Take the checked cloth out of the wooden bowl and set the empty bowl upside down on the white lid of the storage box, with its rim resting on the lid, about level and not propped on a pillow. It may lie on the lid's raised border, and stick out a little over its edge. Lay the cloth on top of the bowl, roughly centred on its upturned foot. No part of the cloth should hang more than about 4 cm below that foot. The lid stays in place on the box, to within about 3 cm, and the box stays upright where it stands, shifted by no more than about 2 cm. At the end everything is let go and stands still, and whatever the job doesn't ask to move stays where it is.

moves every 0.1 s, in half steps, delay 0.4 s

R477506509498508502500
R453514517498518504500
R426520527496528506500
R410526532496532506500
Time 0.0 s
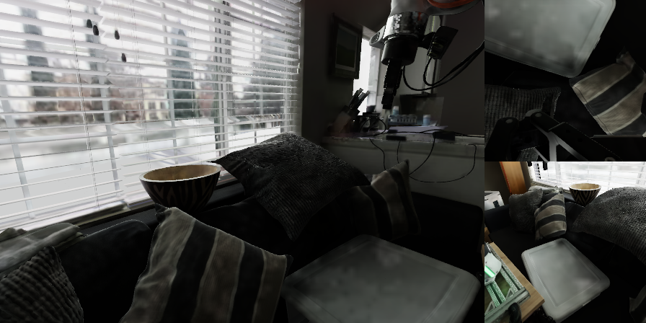C513 R596505410481598494447485416088e686439323

R402526534494534506500
R399522538494536506500
R397518539494536506500
R397518541494536506500
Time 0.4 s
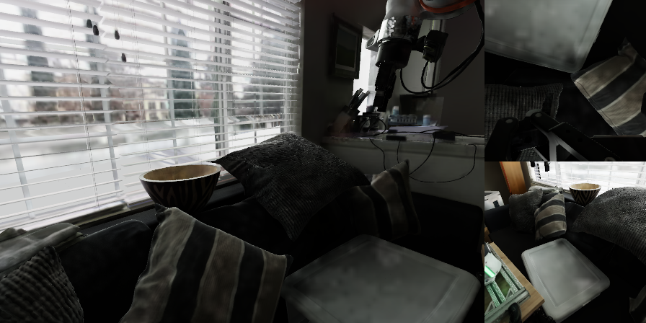C513 R590507412479598496441484421088e684438326

R397518541491536507500
R395518541491538507500
R397518541491538507500
R395518541493536508500
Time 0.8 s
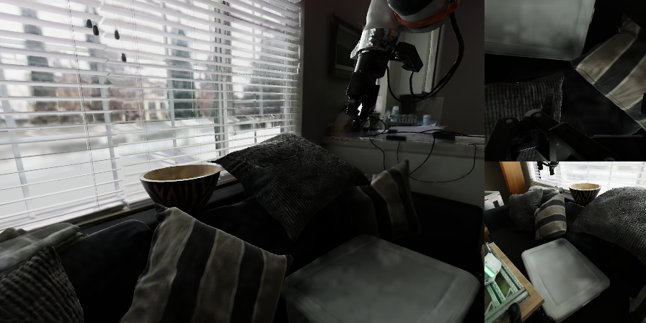C513 R577512416476597497429481433088e675434332

R395520541493536508500
R393520541493536508500
R420512531494526506500
R420512531494526506500
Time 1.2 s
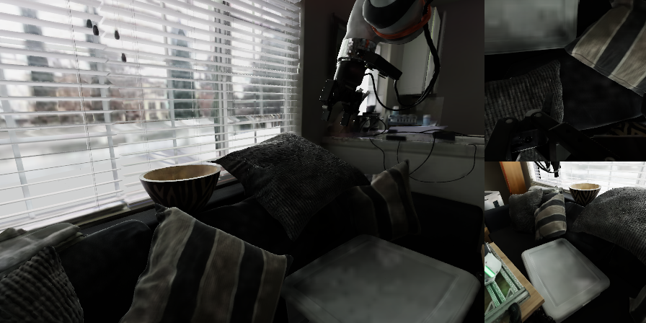C513 R564516421473596499418477447088e665432339

R416512535493528508500
R403514538493532508500
R422512529494526506500
R416516531494526506500
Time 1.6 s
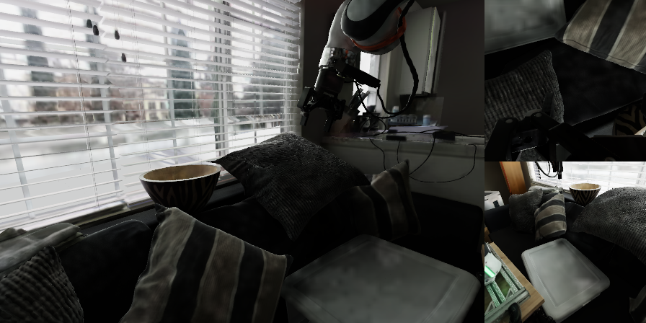C513 R552520426471596502412474461088e656432345

R412516534493528508500
R403518538495532508500
R422514531496524506500
R420516533496524506500
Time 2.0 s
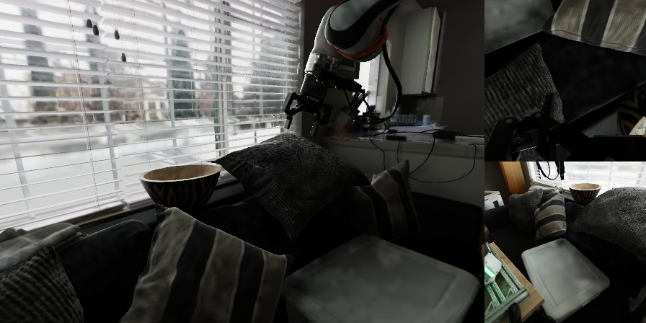C513 R542522430469595504408471474088e649433351

R415516537496526506500
R405518542496530506500
R424514533498522504500
R421518537498524502500
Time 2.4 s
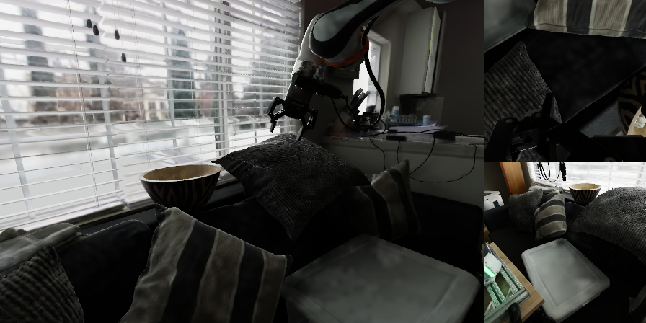C513 R531526434467594506406468487088e641435356

R417520541498526502500
R407520544498528504500
R423516537500522502500
R421518541500522502500
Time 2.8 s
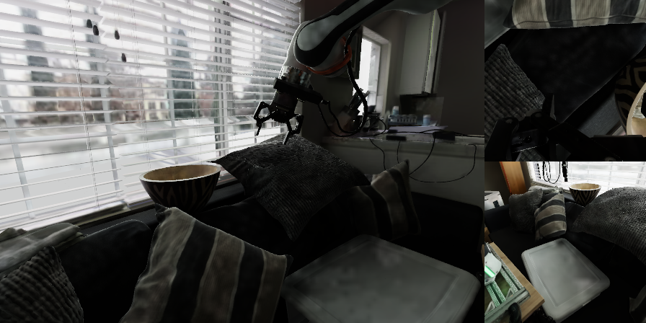C513 R520528437465593507406465500088e634439362

R417518545500524502500
R409520550500528504500
R427516541500522502500
R423520543500522502500
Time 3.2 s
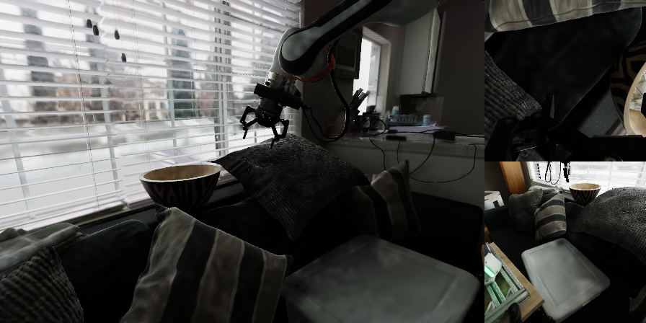C513 R510532440465593509408464512088e626443366

R419520547500524502500
R413520548500526502500
R427518541500522500500
R436518536500520500500
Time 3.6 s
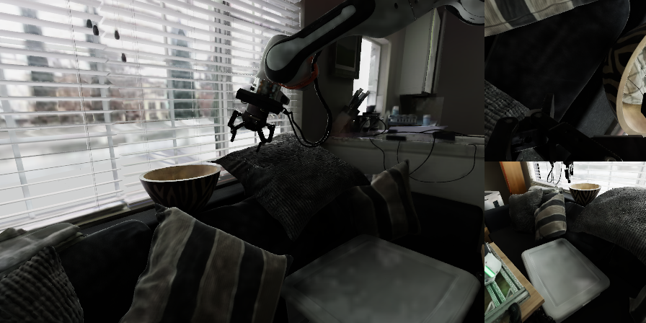C513 R499535444464593511410462523088e618450370

R446514533500518498500
R452510529500516498500
R458506527500514498500
R464506524500512496500
